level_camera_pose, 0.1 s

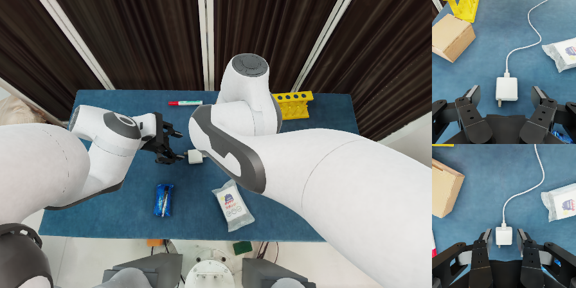R 23 688 298, -12 99 -2, 11 0 -99, 35. L -122 749 284, 64 76 8, 12 0 -99, 70. Camera 879, 0 93 36, 100 0 0
R506672324488599498511500401035 L469687321564576508512500401070

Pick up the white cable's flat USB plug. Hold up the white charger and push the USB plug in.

R506672324488599499511500401035 L469687320564577508512500401070
